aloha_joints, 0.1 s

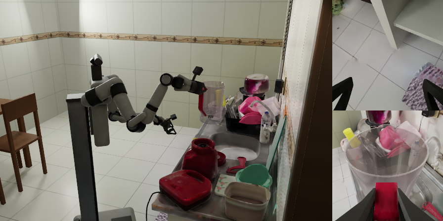R joints -25 35 32 -124 22 76 -55, 592 -303 413, 81 48 -34, 50 -87 -2, 26. L joints 7 11 2 -98 -6 40 -3, 592 286 -86, 75 15 -65, 0 -97 -23, 89. Torso joints 695. Base. Camera 7 -1764 857, 23 91 -34, 97 -25 0
[0.118, 0.198, 0.042, -1.716, -0.103, 0.700, -0.047, 0.99, -0.445, 0.615, 0.554, -2.166, 0.376, 1.332, -0.964, 0.29, 0.695, 0.000, 0.000, 0.000]

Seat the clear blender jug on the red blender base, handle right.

[0.118, 0.198, 0.042, -1.716, -0.103, 0.700, -0.047, 0.99, -0.395, 0.755, 0.652, -2.078, 0.423, 1.230, -1.122, 0.00, 0.695, 0.000, 0.000, 0.000]
